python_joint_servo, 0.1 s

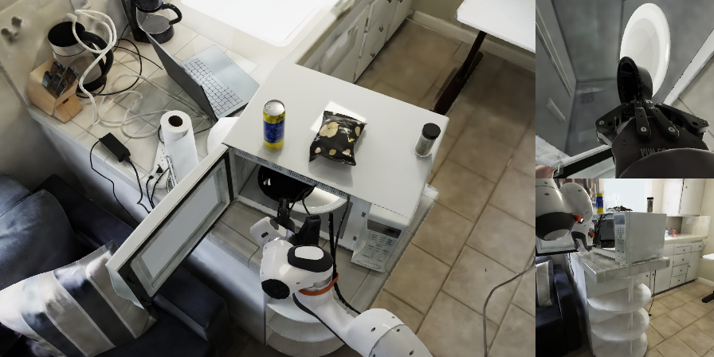R joints 123 -64 -102 -111 -148 142 3, 765 149 112, 92 13 -37, -37 -6 -93, 4. Camera 79 33 1322, 52 13 -84, 24 -97 0
arm.servo_j([2.152, -1.121, -1.773, -1.942, -2.584, 2.486, 0.044])
arm.gripper.move(0.004)

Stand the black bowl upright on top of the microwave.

arm.servo_j([2.148, -1.118, -1.774, -1.949, -2.582, 2.485, 0.049])
arm.gripper.move(0.000)
